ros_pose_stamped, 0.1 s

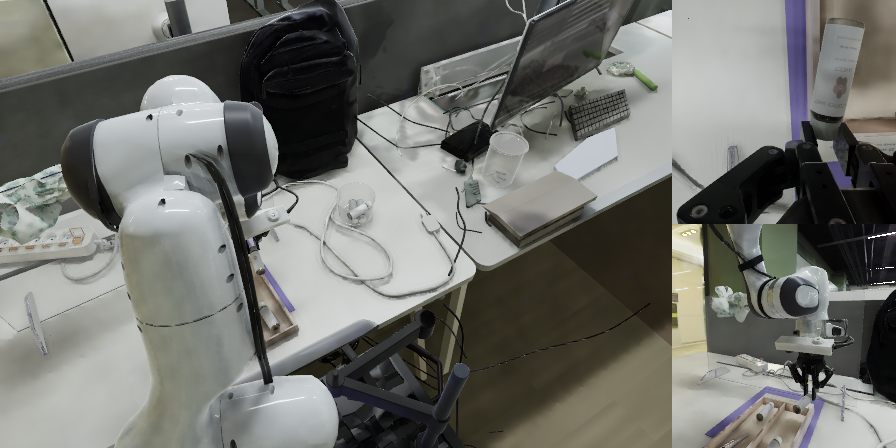R 521 -199 90, 1 -1 -100, 3 100 -1, 21. Camera -211 -25 981, 58 -33 -75, -50 -87 0
pose: {position: {x: 0.5210, y: -0.1989, z: 0.0903}, orientation: {x: 0.013, y: 1.000, z: -0.006, w: 0.005}}
gripper: {position: 0.0211}

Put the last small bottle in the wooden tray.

pose: {position: {x: 0.5211, y: -0.1657, z: 0.0828}, orientation: {x: -0.069, y: 0.998, z: -0.001, w: 0.013}}
gripper: {position: 0.0002}
